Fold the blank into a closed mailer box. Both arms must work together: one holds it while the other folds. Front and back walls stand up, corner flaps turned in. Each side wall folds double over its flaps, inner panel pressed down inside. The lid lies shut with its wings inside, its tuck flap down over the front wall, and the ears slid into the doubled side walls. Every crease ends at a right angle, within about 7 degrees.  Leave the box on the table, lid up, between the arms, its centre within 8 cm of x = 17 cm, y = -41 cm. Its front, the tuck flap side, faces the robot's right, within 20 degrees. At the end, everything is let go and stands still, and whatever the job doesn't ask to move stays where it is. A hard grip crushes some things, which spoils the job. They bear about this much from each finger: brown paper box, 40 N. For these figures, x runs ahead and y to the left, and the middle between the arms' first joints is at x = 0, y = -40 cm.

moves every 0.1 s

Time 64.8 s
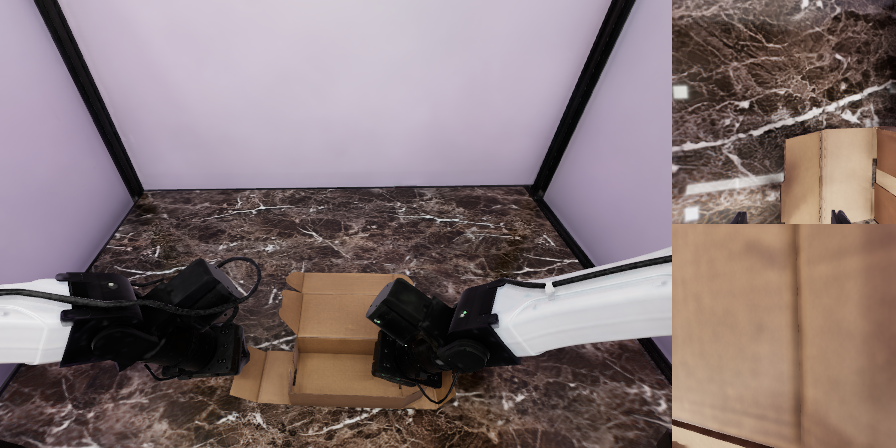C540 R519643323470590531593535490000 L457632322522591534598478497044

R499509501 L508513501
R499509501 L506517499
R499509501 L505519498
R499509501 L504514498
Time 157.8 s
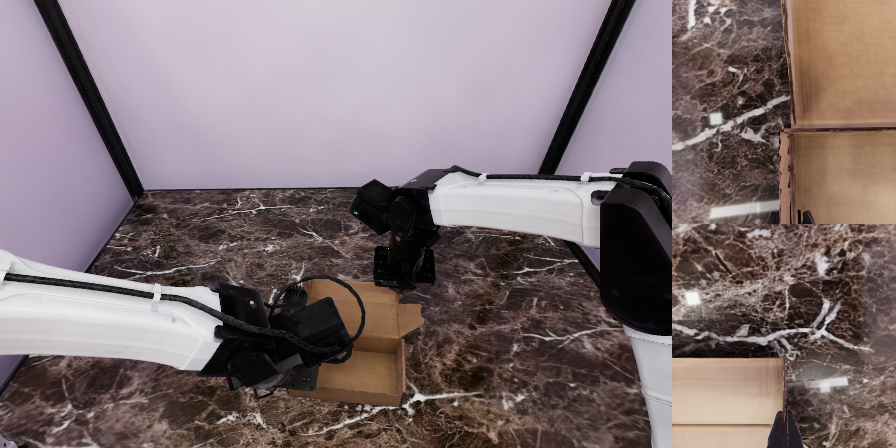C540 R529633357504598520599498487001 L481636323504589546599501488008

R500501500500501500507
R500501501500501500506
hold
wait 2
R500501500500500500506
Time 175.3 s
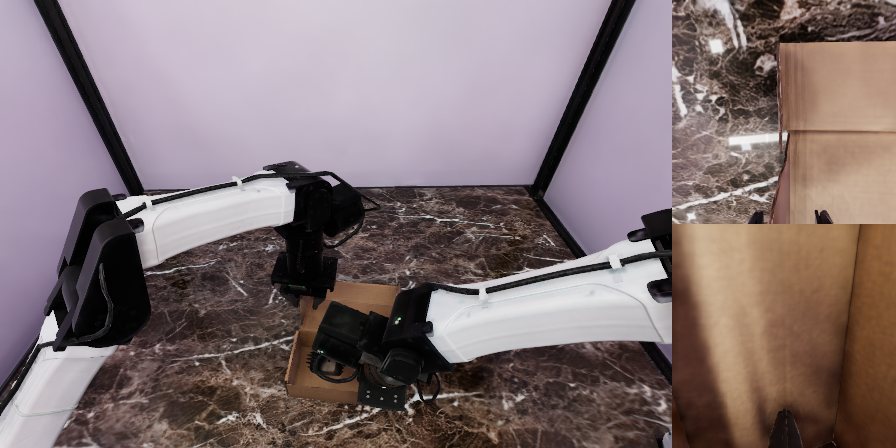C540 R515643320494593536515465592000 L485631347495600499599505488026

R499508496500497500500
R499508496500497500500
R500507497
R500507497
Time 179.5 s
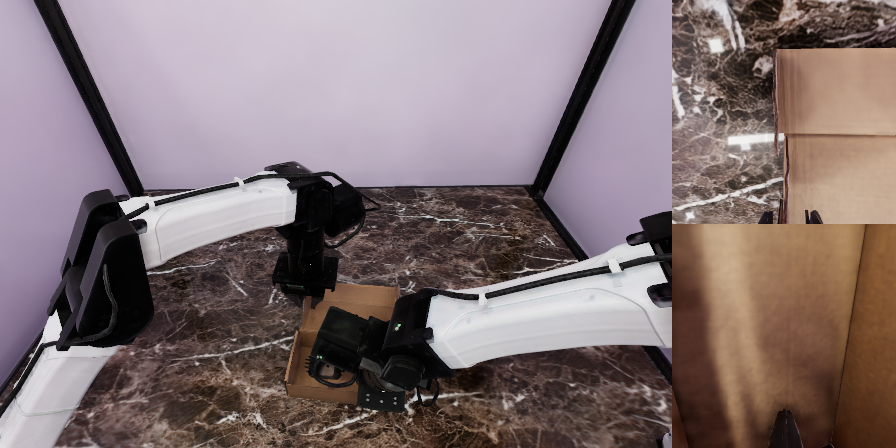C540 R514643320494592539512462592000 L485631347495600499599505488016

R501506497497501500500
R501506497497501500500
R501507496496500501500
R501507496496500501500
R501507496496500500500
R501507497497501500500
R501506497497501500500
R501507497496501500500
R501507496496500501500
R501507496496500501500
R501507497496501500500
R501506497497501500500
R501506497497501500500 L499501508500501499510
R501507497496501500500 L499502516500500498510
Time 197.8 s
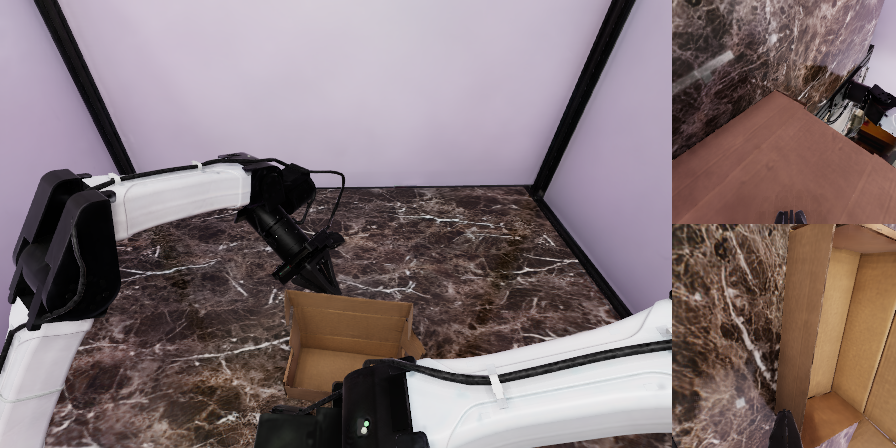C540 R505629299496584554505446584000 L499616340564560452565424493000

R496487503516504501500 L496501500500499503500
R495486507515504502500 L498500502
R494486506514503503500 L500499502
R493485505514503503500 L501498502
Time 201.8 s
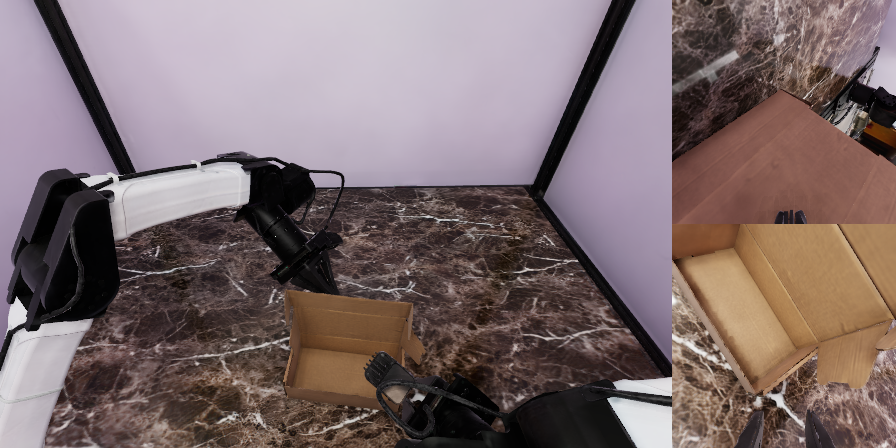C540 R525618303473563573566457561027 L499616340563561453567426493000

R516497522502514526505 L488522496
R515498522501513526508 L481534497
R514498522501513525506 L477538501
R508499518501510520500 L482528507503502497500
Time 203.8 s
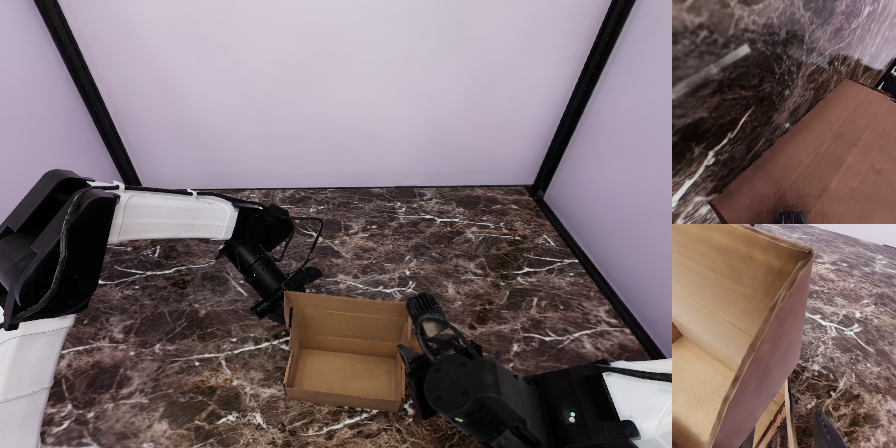C540 R526619321465546582591494542036 L488633334562561451567426492000

R499513502499498497500
R500513502499498497500
R500513502499498497500
R501512501500498497500
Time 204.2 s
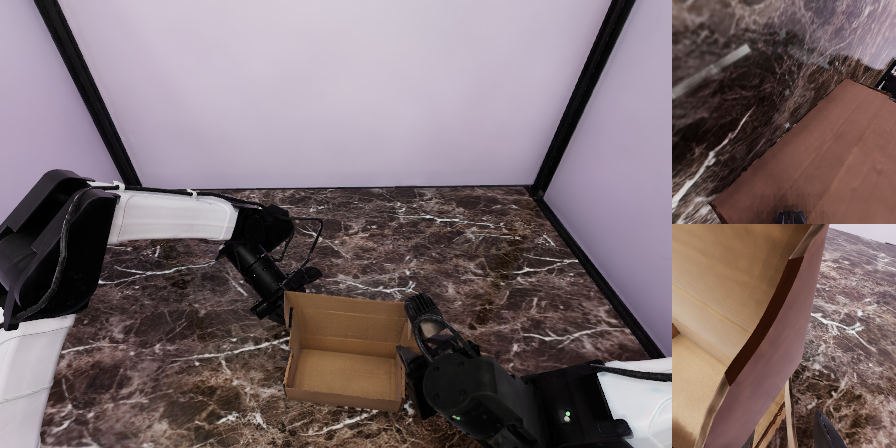C540 R526621322465547581590493543036 L488634334562561451567426492000

R500508500
R499503500
hold
hold
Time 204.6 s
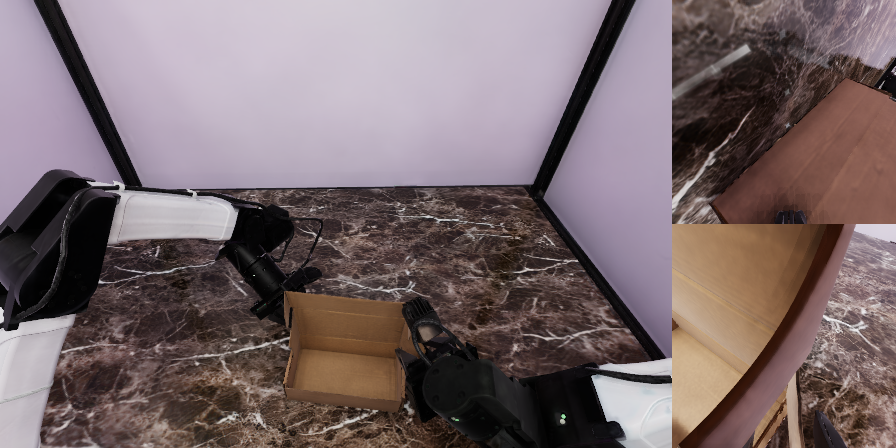C540 R526623322465547581589492544036 L488634334562561451566426491000

hold
hold
hold
R503498499499498499495
R504496498499495498495
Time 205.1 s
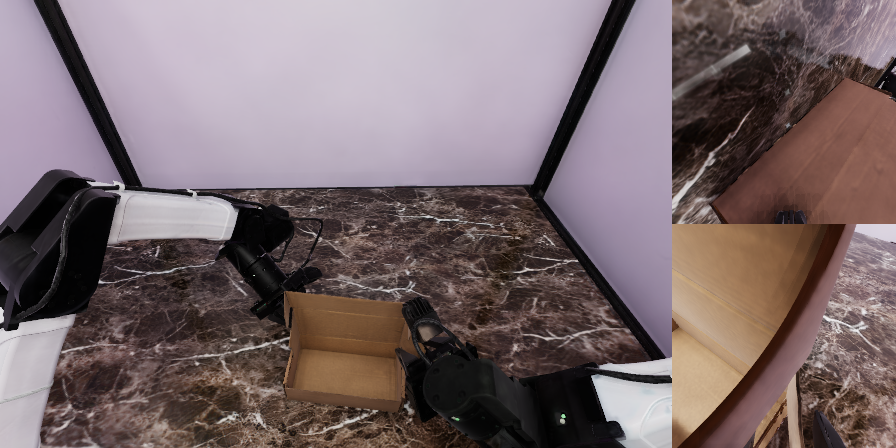C540 R526623322464548580589491545034 L488634334562561451566426491000

R503495498499494498492
R502494498500494499492
R500495498500495500492
R500498497500497499492
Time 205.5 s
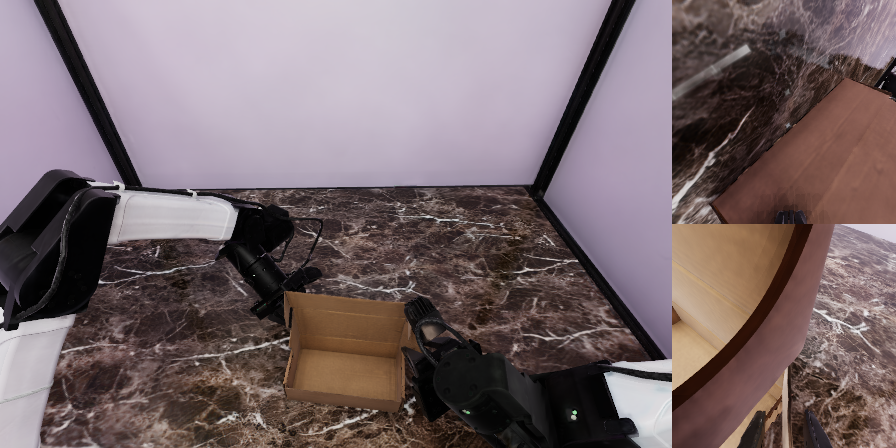C540 R527623321462549578587490549023 L488634334562561451566426491000

R499496498500498501492
R498494499500499502492
R498494499500499502492
R499495499500500501493
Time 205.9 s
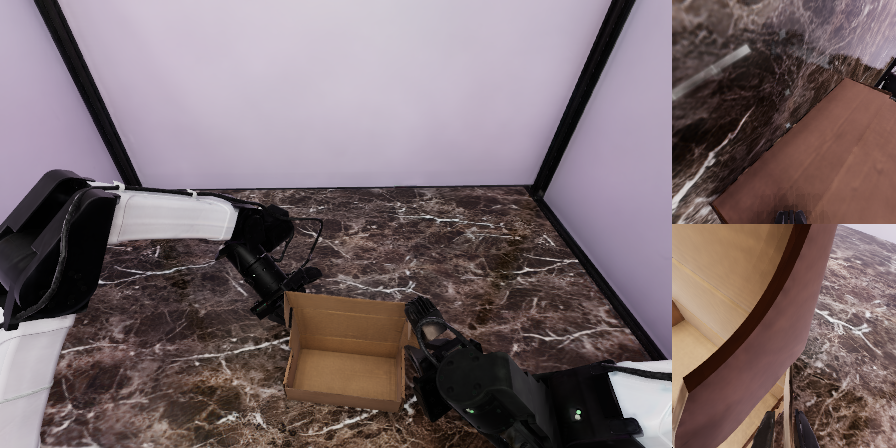C540 R527622321460549578586491550012 L488634334562561451566426491000

R499498499500500500495
R500499500500500500495
R500500501500500500495
hold
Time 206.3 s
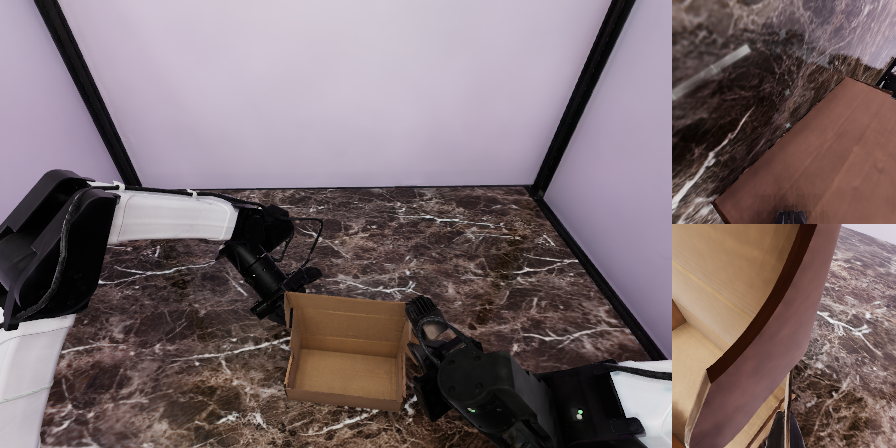C540 R527622321460548578586491550002 L488634334562561451566426491000

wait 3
R498500499500504500500
R497500499500508501500
R497500499501514502500
R497501500501519502500
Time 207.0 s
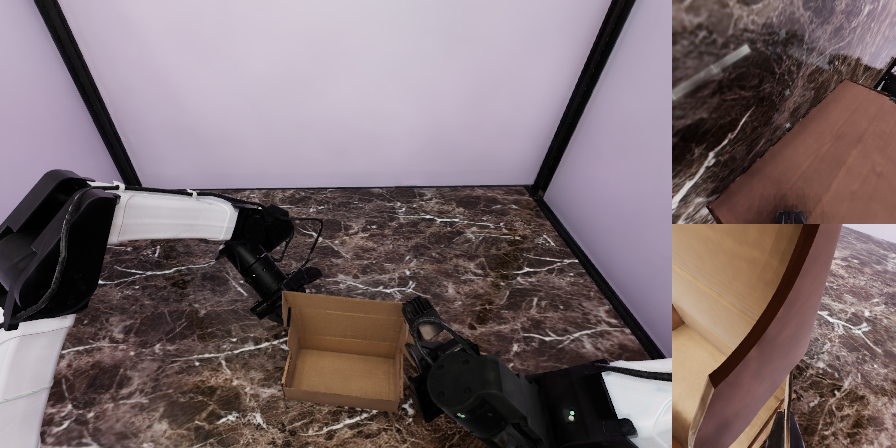C540 R526622321464549580589492546001 L488634334562561451566426491000

R499500501501524503500
R501500503502527503500
R504500503502529503500
R506501503503530503500
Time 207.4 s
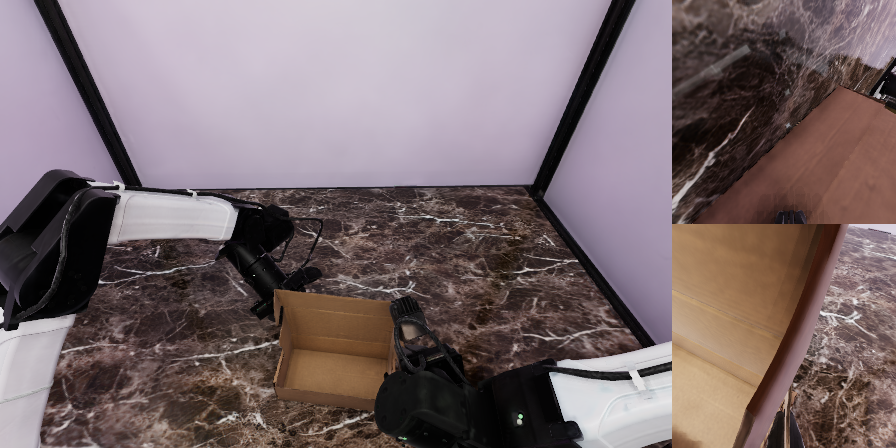C540 R522622321479549585596495527001 L488634334562561451566426491000

R509501503504529503500
R511500503504528502500
R513500502504525501500
R514500502504523500500
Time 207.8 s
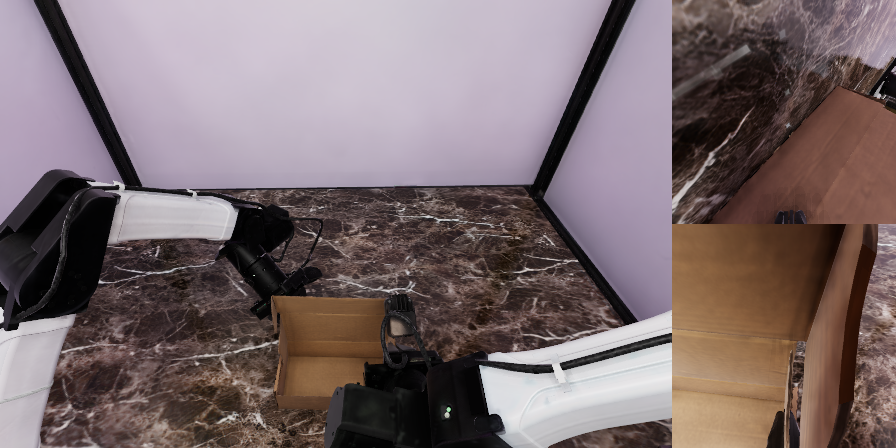C540 R520622321498549587600500503001 L488634334562561451566426491000

R514500501505521499500
R514500501505519498500
R514500500505516497500
R514500500504513496500
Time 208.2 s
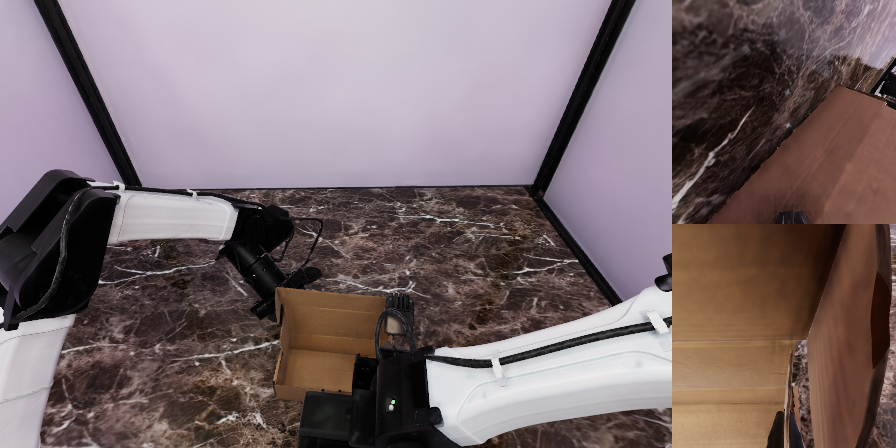C540 R519622322511549587599503486001 L488634334562561451566426491000

R513500500504509496500
R512500500504506495500
R511500500503503495507
R508500500503502495507
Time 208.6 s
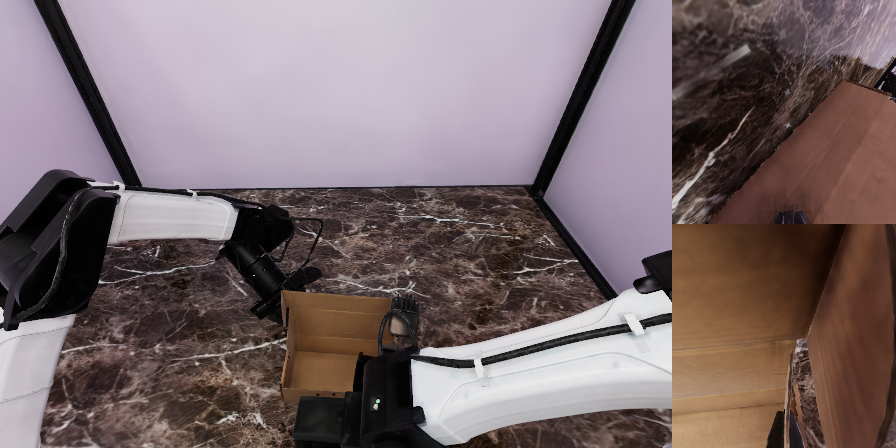C540 R521622322516548586598503480003 L488634334562561451566426491000

R506500500503501495507
R504500500503501496500
R502498501503500497500
R500496501
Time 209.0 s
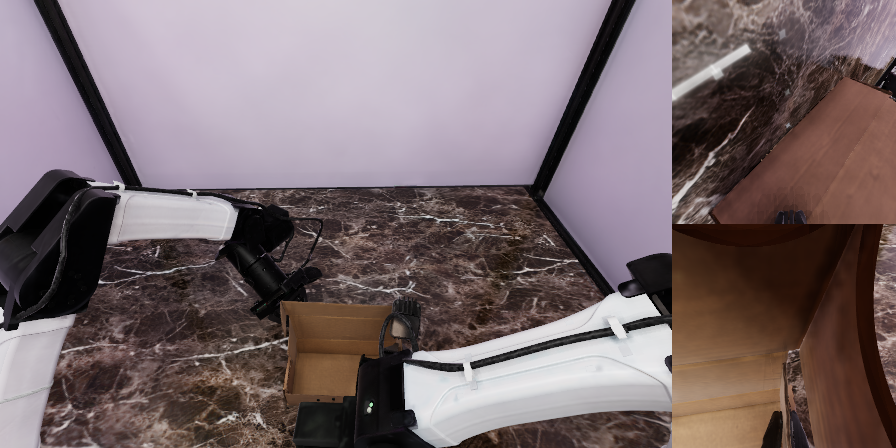C540 R523622322519546586598500478005 L488634334562561451566426491000

R499496500
R499497500
R499499500500499500511
R499500500500499501511
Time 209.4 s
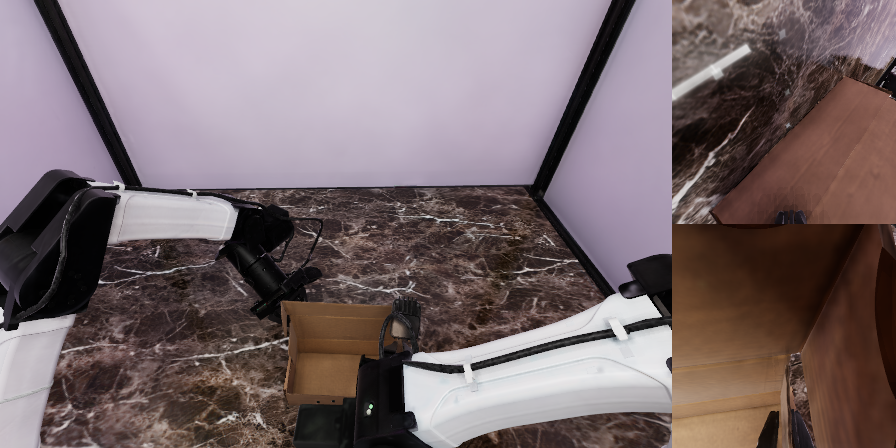C540 R523622322519545587598500479012 L488634334562561451566426491000

R499500500500500501507
hold
hold
hold
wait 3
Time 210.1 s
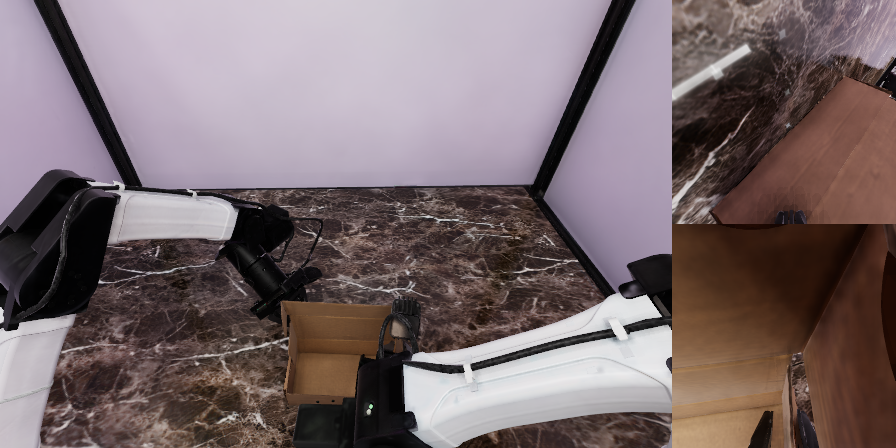C540 R523622322519545587598500479016 L488634334562561451566426491000

hold
R499497494500500500507
R498494488499500500507
R496488477499500499505
R496484469
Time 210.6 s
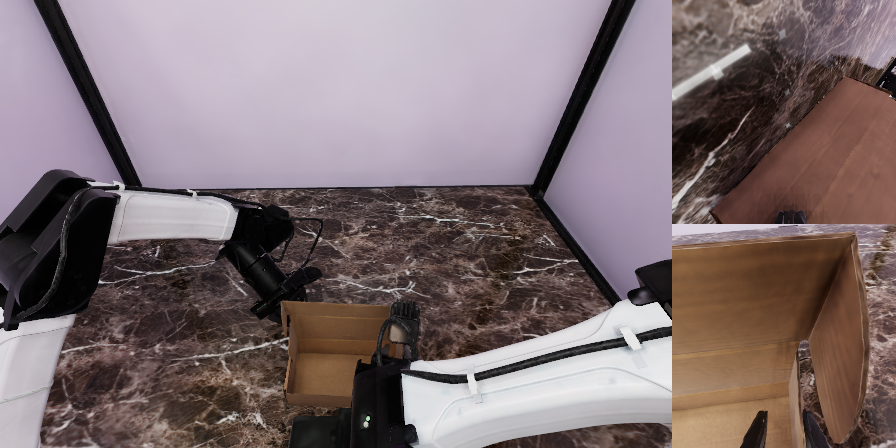C540 R520618318516545588598503481022 L488634334562561451566426491000

R492488463498498493495
R492495461497495487495
R492500462496494484492
R487509469495493482492 L500498502
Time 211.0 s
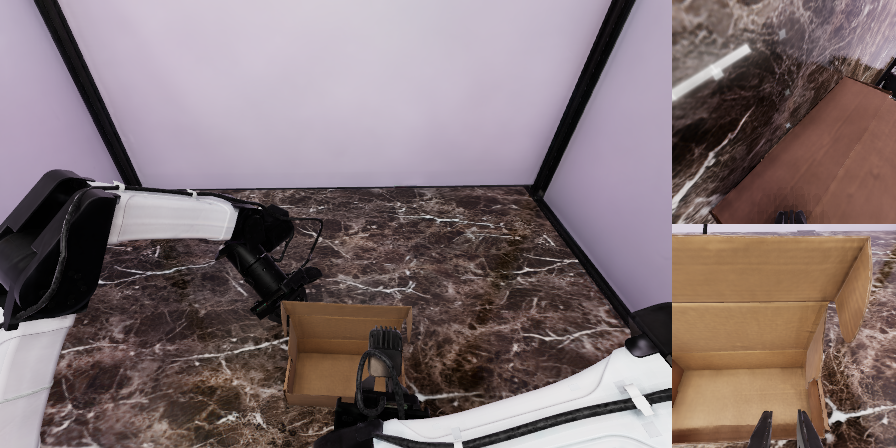C540 R513615306510543590599497490015 L488634334562561451566426491000

R481515475494493481493 L501497505
R477520480494493480495 L502495507
R487517487493485462495 L506485508500496499500
R498512492492476446495 L508476509500493499500
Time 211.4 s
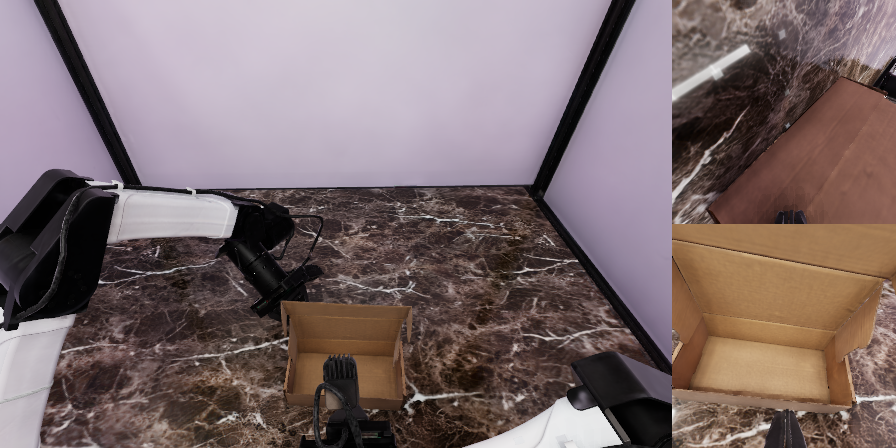C540 R505619300508544589598479501002 L488632335562561452567426492000

R507506497491471434500 L516467506500493500500
R508503499490469430500 L523456504501495499500
R508503499491475442500 L524459504502497498500
R507504499491473439500 L526461497
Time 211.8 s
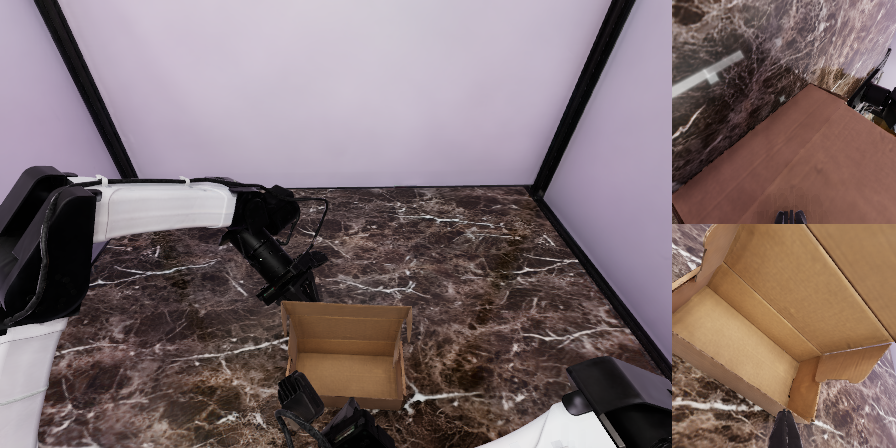C540 R505619300509544589569432527000 L493624336565561455567426494000

R507504499490470435500 L524465490
R503511498489473447500 L520470488
R500518498488478463500 L516473489
R498524498486483479500 L510479495
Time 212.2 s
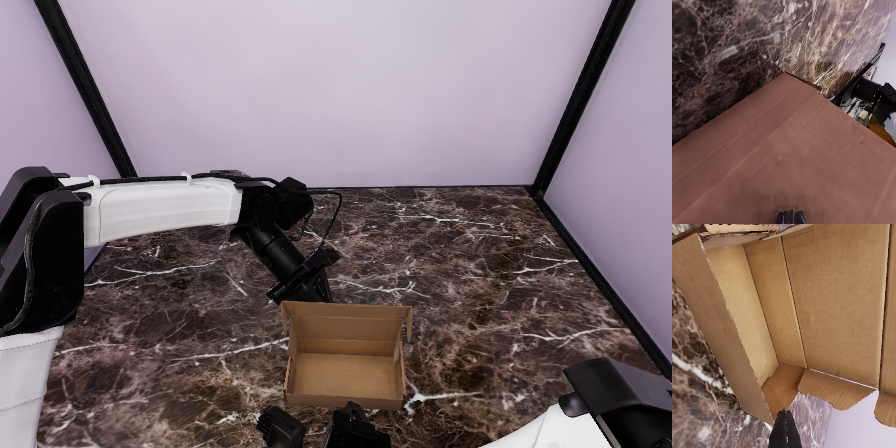C540 R505623300508546588523413543000 L498618332564561453567426496000

R495524498485486489500 L506485500
R492519500483487496500 L504490503
R489516501483488500500 L504491503
R490517504483489500500 L504491503
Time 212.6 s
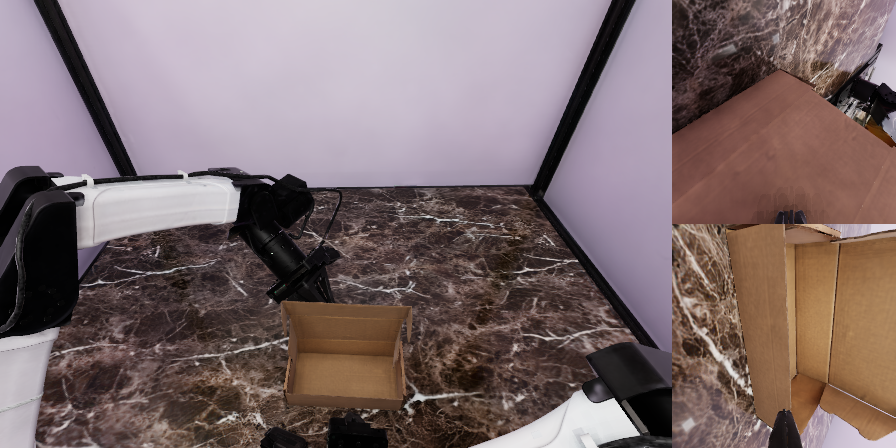C540 R505629299501555583508417555000 L499617331564561454568426497000

R489516504485490501500 L504491503503499499500
R490515502486491501500 L504492503503500499500
R491512502490493501500 L503492503503500498500
R493508503493496502500 L503494502503500499500
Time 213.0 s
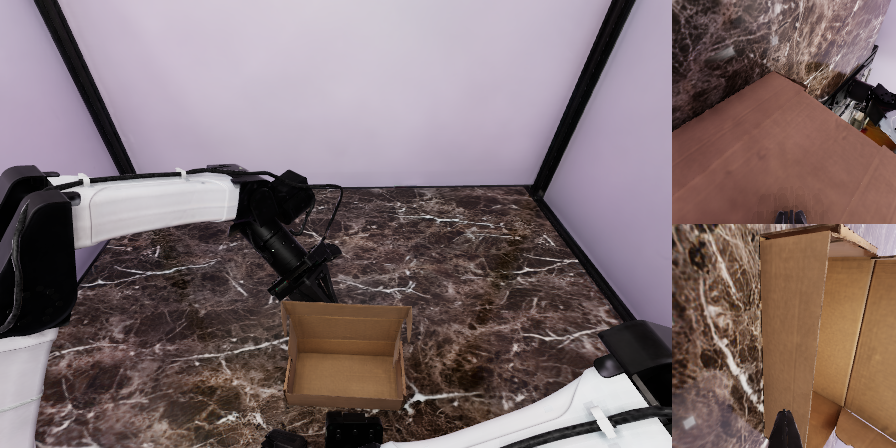C540 R503633301496562578502422562000 L499615332565561455567426496000

R494506505495498503500 L501498501
R497506506496499502500
R498507507496500502500 L501502501
R499505505496500502500 L500502501
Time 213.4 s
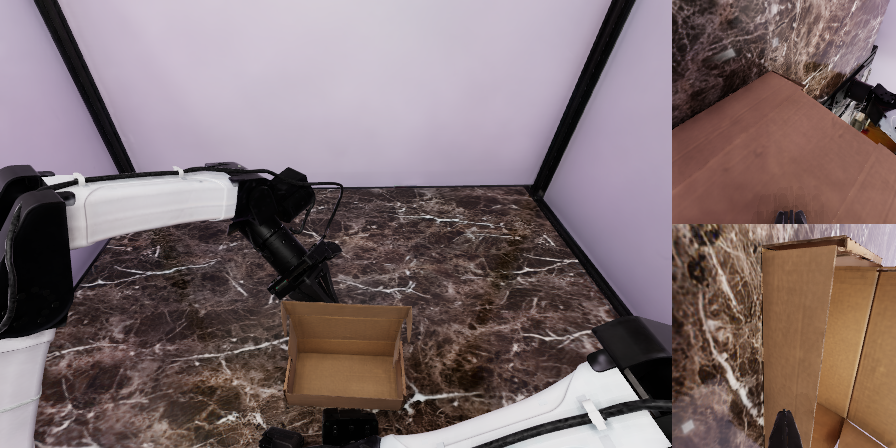C540 R502635302494562578502422562000 L500614332565561455567426496000

R499504503496500502500 L500502501
R500504501496500501500
R501503501496500501500
R501503501496500501500
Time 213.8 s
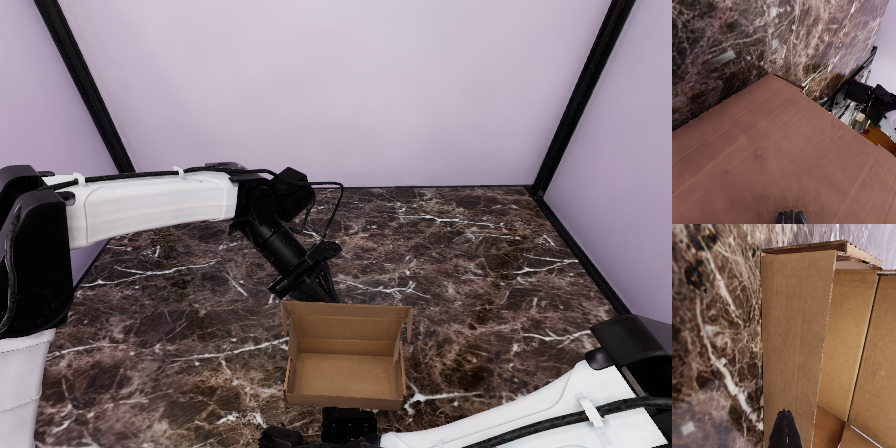C540 R501635303494562578502422562000 L500614332565562456567426495000

R501503501496500501500
R501501501496500501500
R500499500497500501500
R499497499
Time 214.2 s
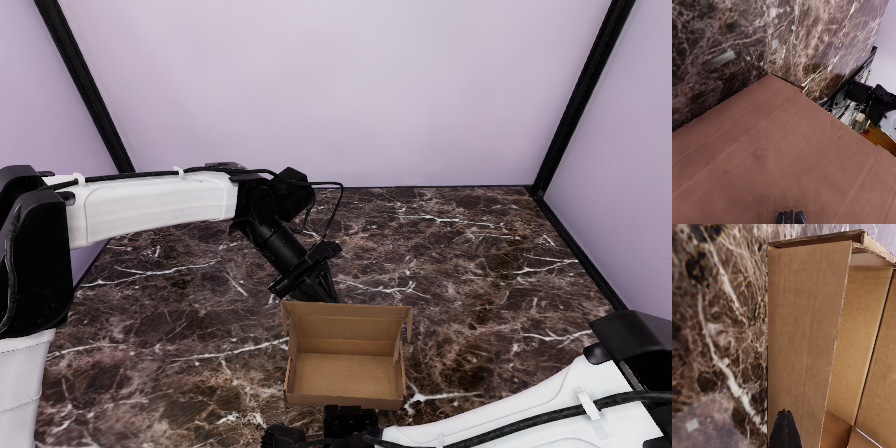C540 R502636303494564576502424565000 L500614332565562456567426495000

R499497499
hold
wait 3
L497495502502497501500
L494489503505494501500
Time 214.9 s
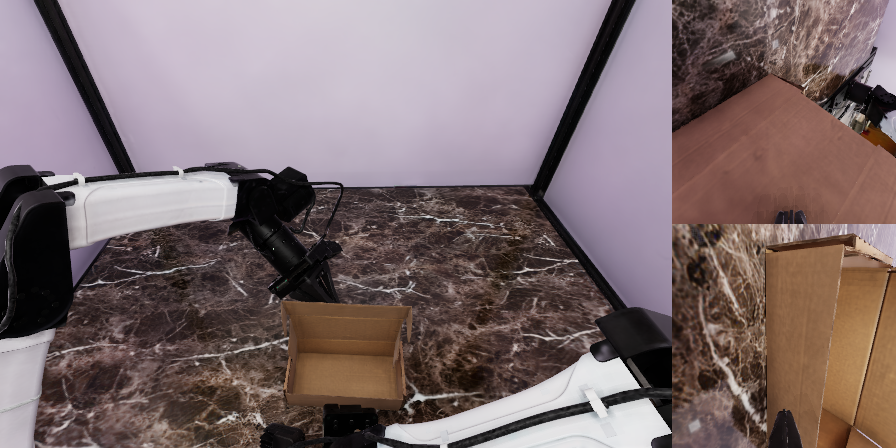C540 R502636303494565576503424565000 L500614332565562457567426495000

L491482505508492502500
L490476506511490502500
L488471507512489502514
L486473505512489503507
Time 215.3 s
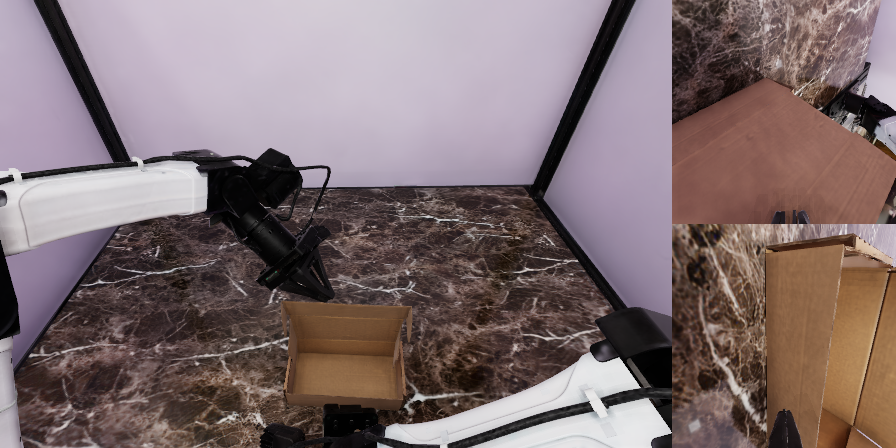C540 R502636303494565576503424565000 L496606333568566469568427493007

L484474503511489504506
L484474502511489504500
L485478498510488504508
L487481493510488504507
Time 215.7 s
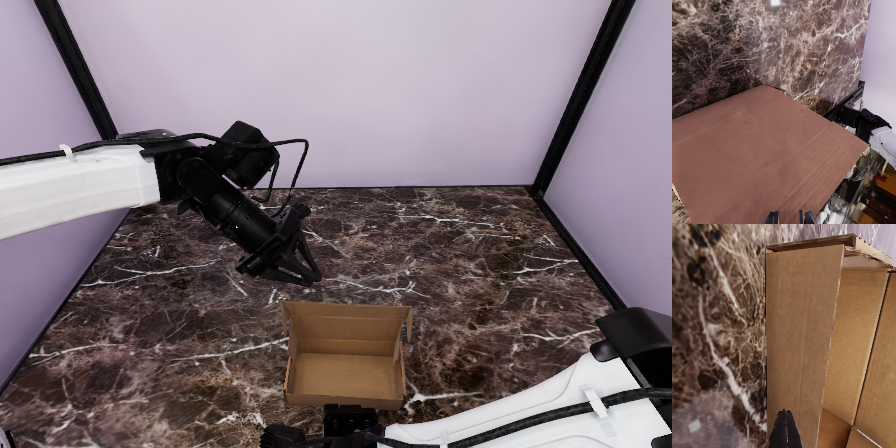C540 R502636303494565576503424565000 L492597332569570483570429492012

R503490495505505505500 L489484490510488504510
R506480490510509511500 L490484491511488504507
R515468491513512514510 L494490498518501503500
R521459491514513516510 L497497504525514502500
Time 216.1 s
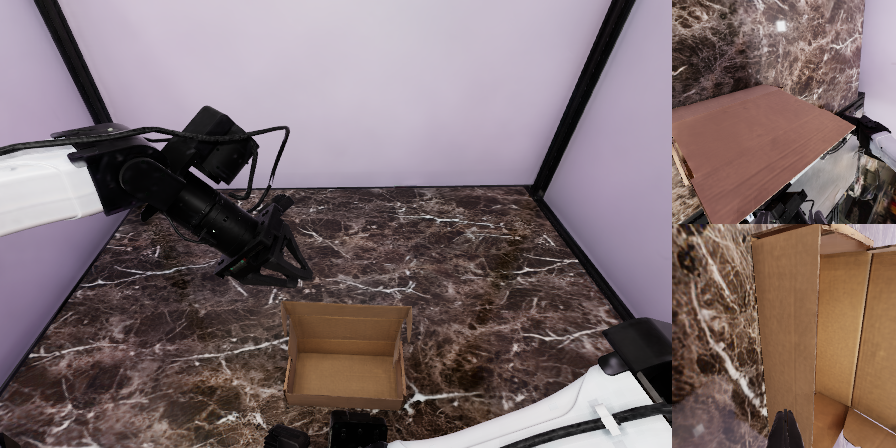C540 R504633301495560580511421560005 L488590327568573495572432487020

R524455496513513516509 L500505508528523502500
R520464502509521529500 L501508507536534502500
R514478504506528541500 L502507506542542501500
R508491503503534552500 L502507505548549501500
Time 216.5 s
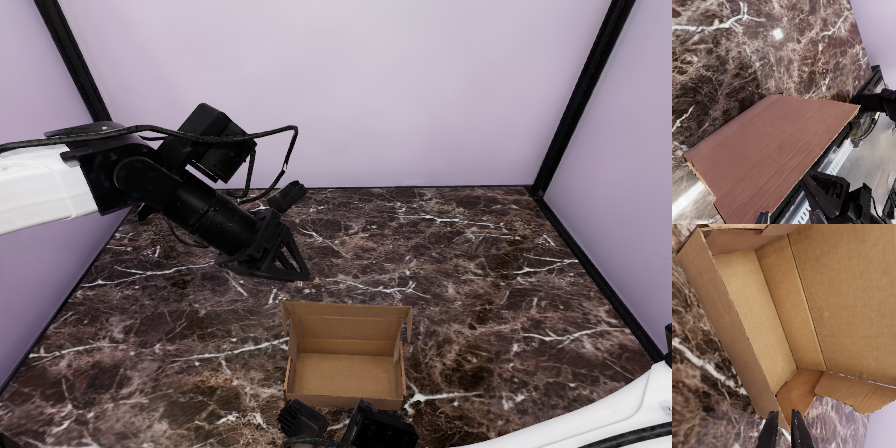C540 R508623300495554584544426550010 L488590328568574498562442448020

R506497502501537558500 L502507505550552501500
R504498501500538561500 L502507504552554501500
R503499500500538563500 L502507504552554501500
R514491507505531551519 L503507504550552501500
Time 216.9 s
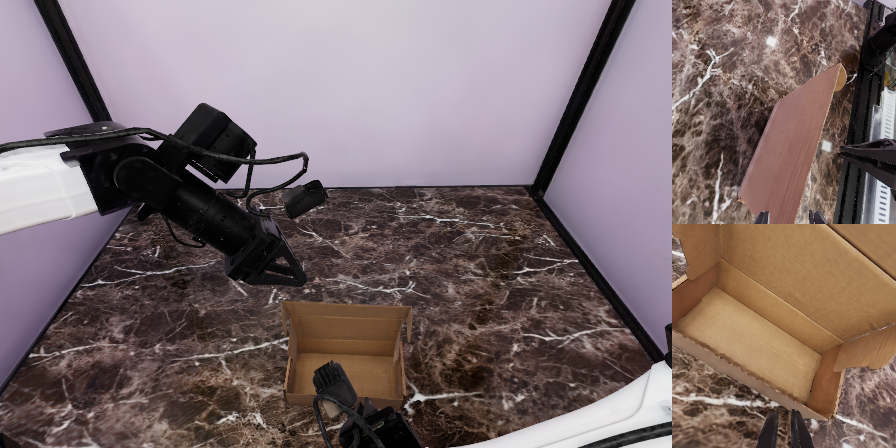C540 R509622300496552585590465526013 L488590329567574498524475406020

R525482513509524538519 L502507504548550501500
R529479515511517524512 L502507504540541501500
R531482524514515519509 L500511497530526502500
R531490531516514517508 L498514490522512503500
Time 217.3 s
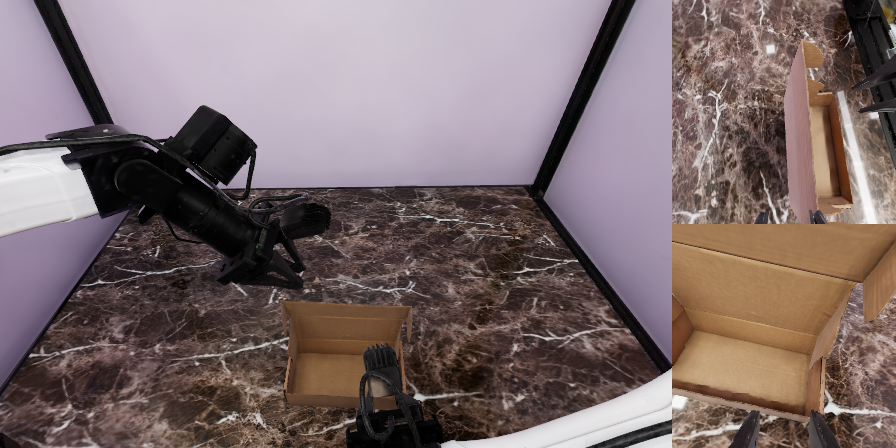C540 R516618304498545589599490508033 L488592329566575499489508401020

R528498529514511512506 L498512489515504502500
R516503531511511509500 L499506488514498501500
R502502530508510508500 L499505492514494500500
R498501524506508506500 L499508495511494501500
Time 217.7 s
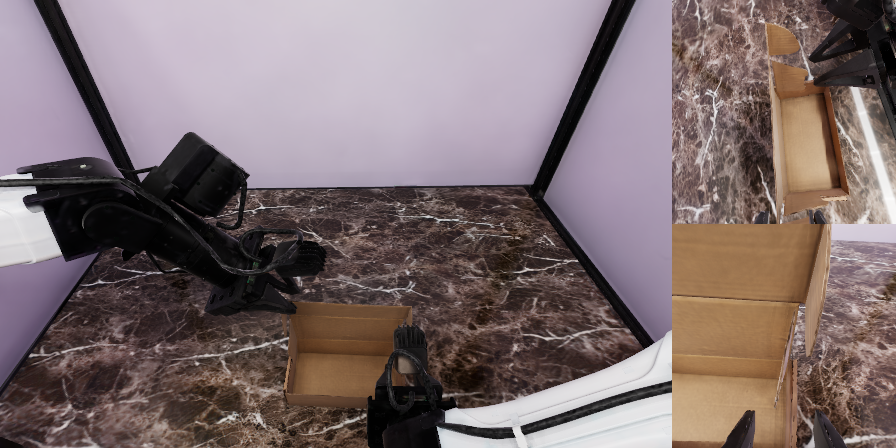C540 R522619313506539592600498495036 L486595322564576507486520403020

R498505524505507503500 L507512503507494500500
R496508520504506501500 L514513513504494499500
R496509519504505500500 L517518514502496499500
R496508516504504500500 L516520510501497500500
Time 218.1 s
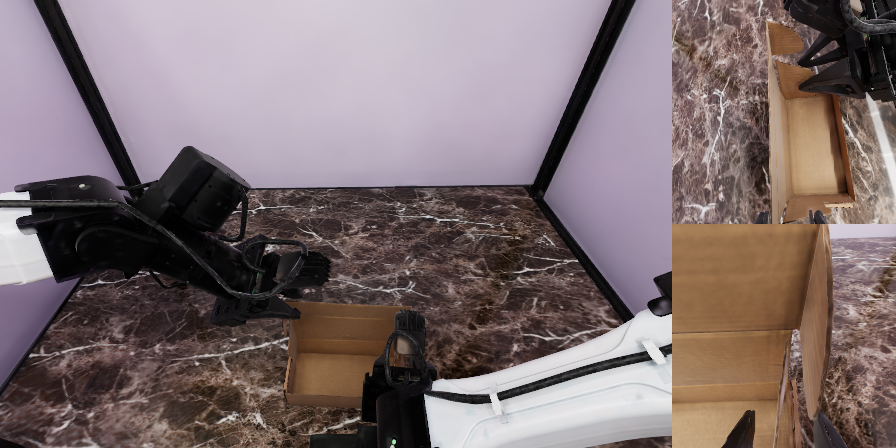C540 R522620319511539592599502488036 L488596323565575512490525404020

R497506511504502499500 L514520508
R497504506504500498500 L513517507
R497504503504499497500 L513515507
R498504503503499496500 L512516507
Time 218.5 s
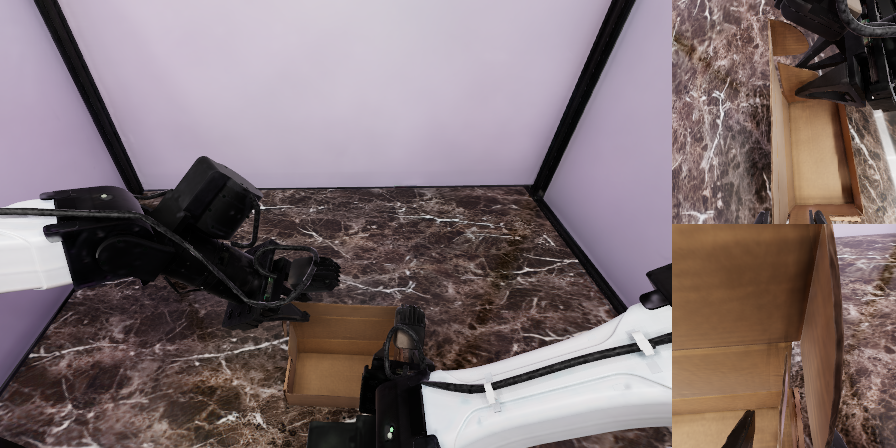C540 R522621320511538592599504486036 L490599323565575513490526404020

R499504503503499495500 L511517507
R499504502503500495500 L511518506
R500504502503500495500 L510516506
R500503502502500497500 L508514505500499501495
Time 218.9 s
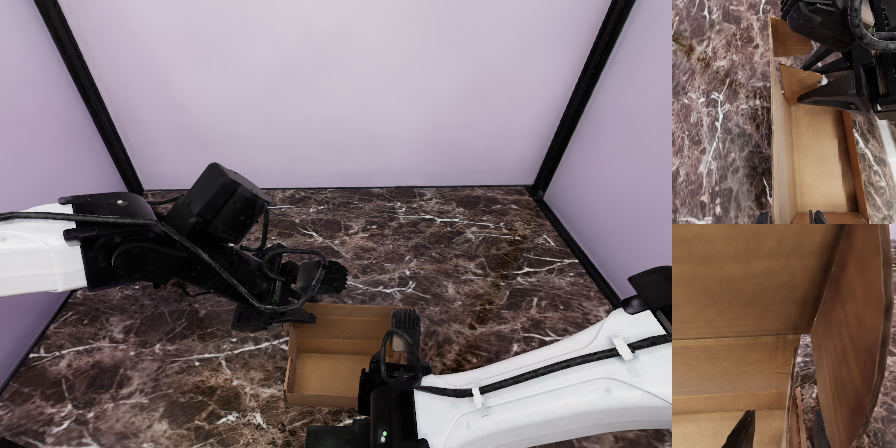C540 R522622321512536592599501487036 L492601324565575513490526404020

L506512504500499501495
R500496501 L505511504500499501492
R500497500 L504511503499499502494
R500498500 L504511503
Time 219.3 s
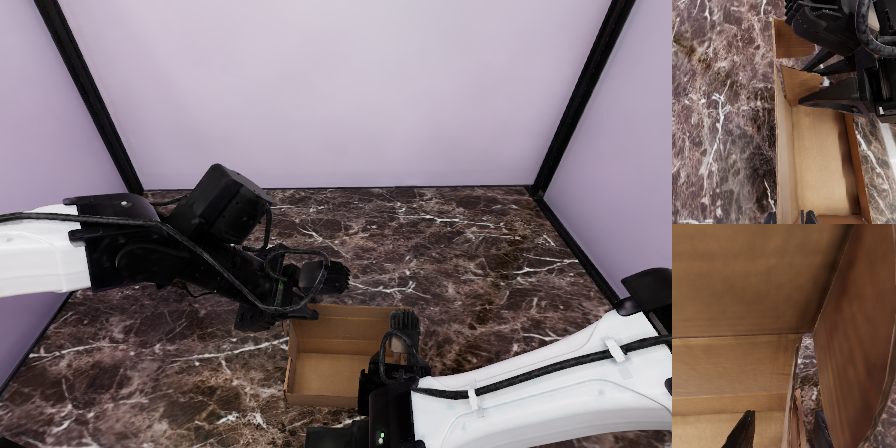C540 R522622321512535593599500487036 L493602324565575513490526404011

R500498500 L503510503
L502506502
hold
hold
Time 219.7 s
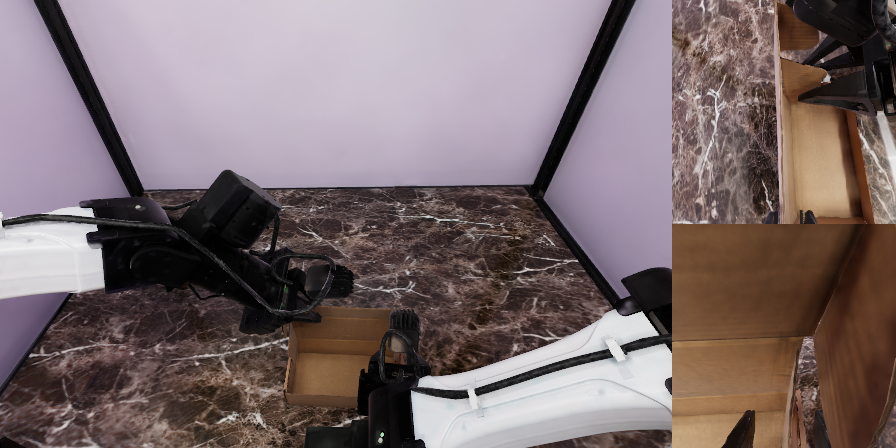C540 R522622321512535593599500487036 L493604325564576513491525404010

hold
hold
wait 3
L500499499500500500495
L500499499500500500495
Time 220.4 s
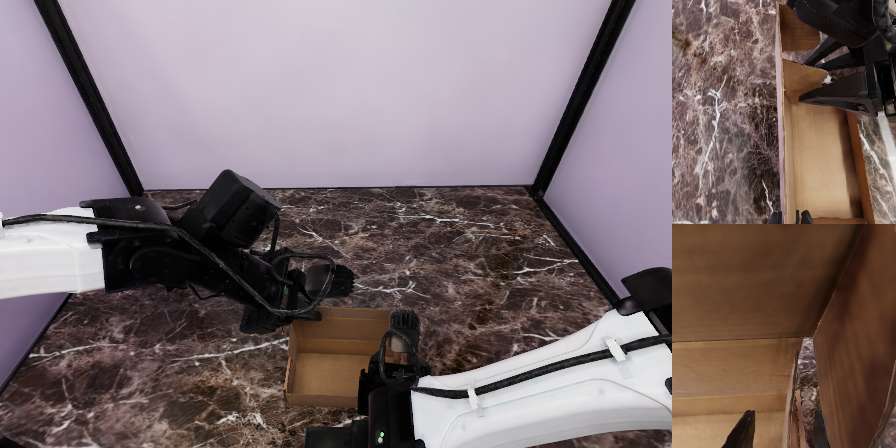C540 R522622321512535593599500487036 L493604325564576513491525404004

L500500500500500500495
L499499500
hold
hold
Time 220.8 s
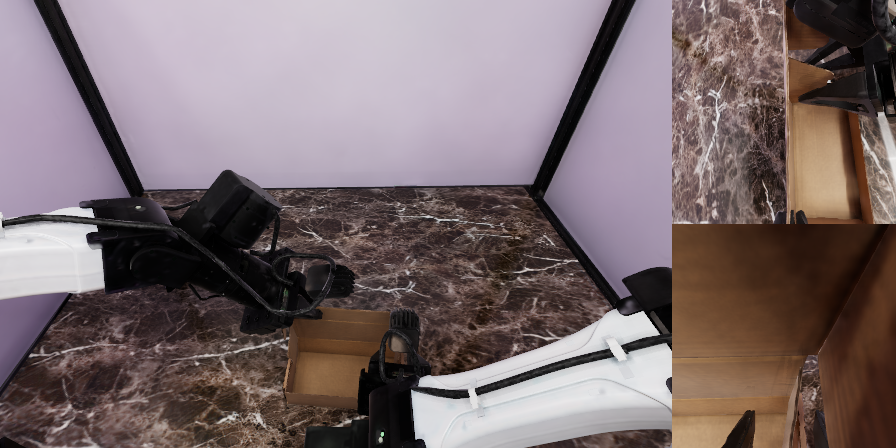C540 R522622321512535593599500487036 L493604325564576513491525404001

hold
hold
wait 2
R501503499503500502495
R502504497506500505495
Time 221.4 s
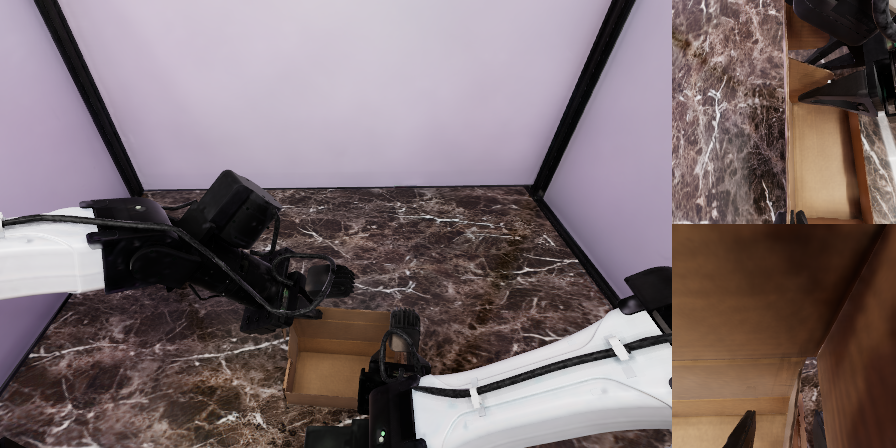C540 R522622321512535593599502487034 L493604325564576513491525404001

R503505497507499505492
R504505498506499503492
R504505498505498501492
R501503498504497500492
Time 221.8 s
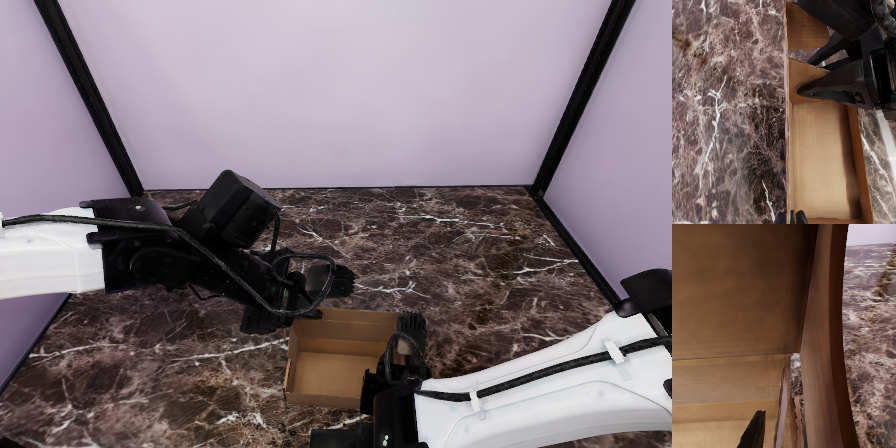C540 R523622321512532594599506486023 L493604325564576513491525404001

R501502497503497500492
R500501497503498499492
R500501497502498498492
R501502497502498498493
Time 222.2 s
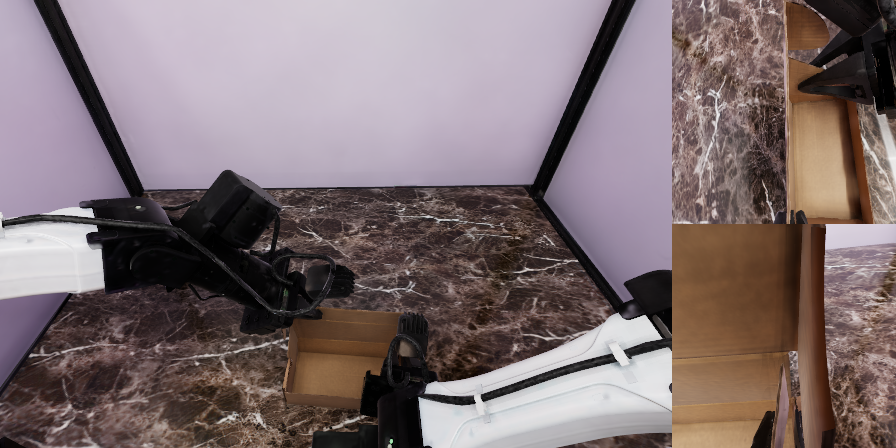C540 R523622321510531595599507487012 L493604325564576513491525404001

R501503498501499498495
R502503499501499498495
R500501500500500499495
hold
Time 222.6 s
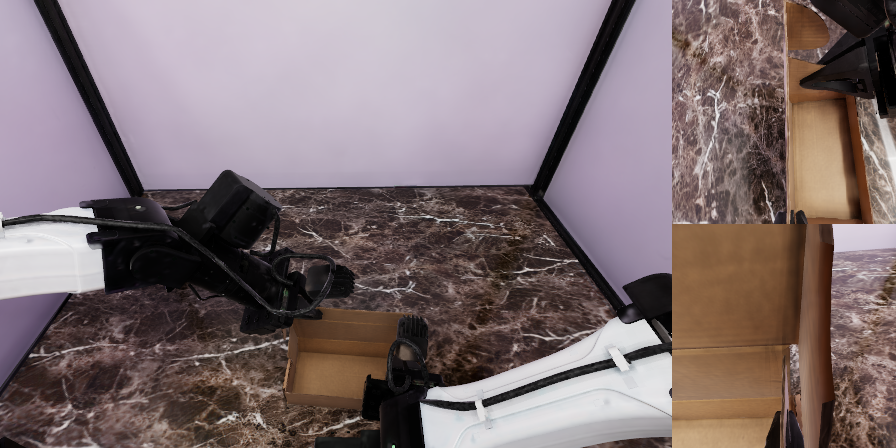C540 R523622320509530595599505489002 L493604325564576513491525404001

hold
R501502501
R501502501
R500502501500501501507
R500502501500501501507
